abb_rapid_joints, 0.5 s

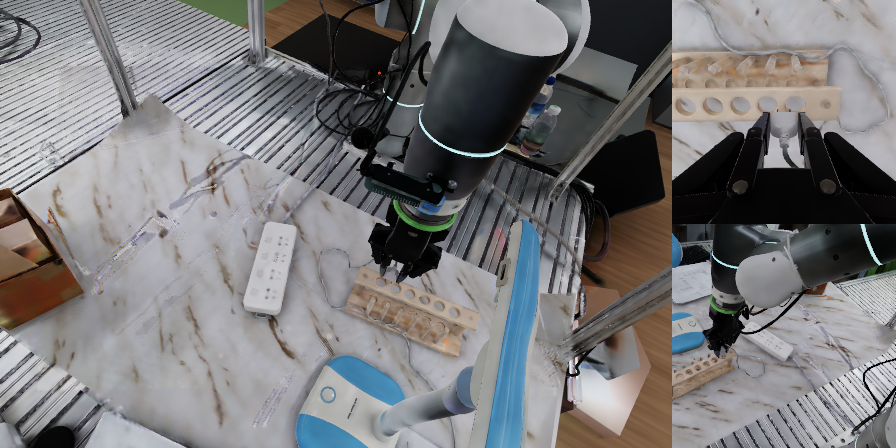R joints 21 -14 13 121 -5 45 30, 479 189 125, 0 0 -100, 13 -99 0, 24. Camera 850 205 692, -57 -22 -79, -49 86 12
MoveAbsJ [21.3,-14.1,12.8,121.3,-4.7,45.3,29.8], vmax, fine, tool0;
g_MoveTo 23.8;

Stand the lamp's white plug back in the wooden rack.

MoveAbsJ [21.6,-14.8,12.8,121.8,-5.2,46.4,30.1], vmax, fine, tool0;
g_MoveTo 0.0;
